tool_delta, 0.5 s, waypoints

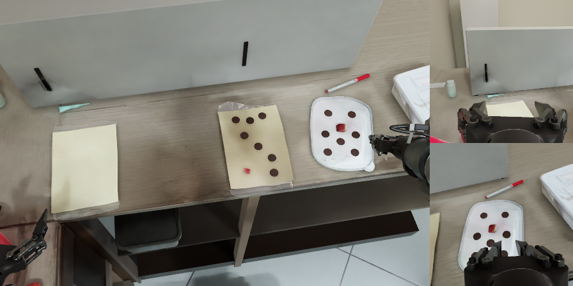R 381 809 460, -5 77 64, 100 8 -2, 27. L -361 712 248, 7 27 96, 100 -1 -8, 89. Camera 916, 0 88 48, 100 0 0

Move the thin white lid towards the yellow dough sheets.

R505541577485477507497
